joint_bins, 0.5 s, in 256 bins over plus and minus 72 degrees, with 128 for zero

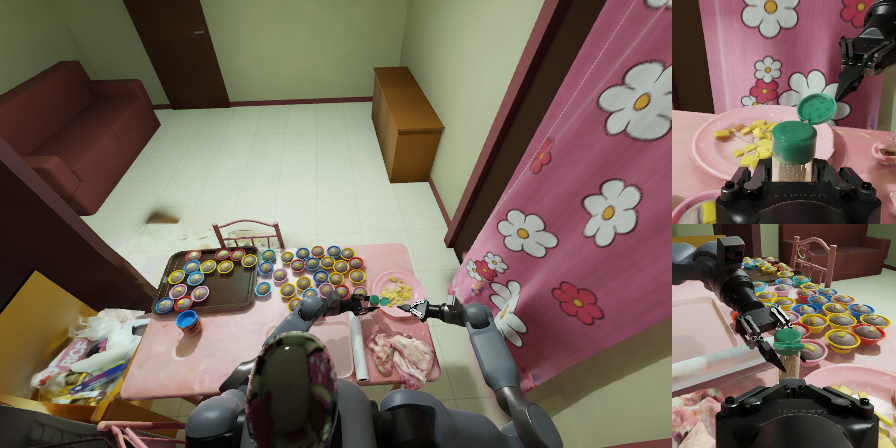R joints -71 25 33 85 41 2 -66, 434 -333 113, 39 79 -47, 90 -44 0, 0. L joints 32 -82 15 -79 -11 20 40, 482 -248 64, 19 -92 -35, -98 -20 0, 40. Camera -81 -64 1206, 67 -2 -74, -5 -100 -2

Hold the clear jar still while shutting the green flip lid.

140 131 120 138 125 115 136 0 128 128 128 128 128 128 128 83
